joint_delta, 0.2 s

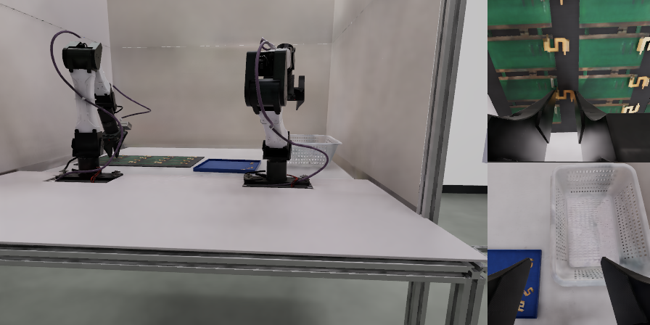R joints -11 34 47 -38 -6 -2, 233 -332 236, 90 -7 -43, -8 -100 0, 94. L joints 16 91 52 -31 8 18, 298 382 33, 38 -2 -93, -4 -100 1, 27. Camera -890 -273 226, 98 8 -18, 8 -100 0

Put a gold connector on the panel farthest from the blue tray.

R500500500500500500499 L507500521501499492493
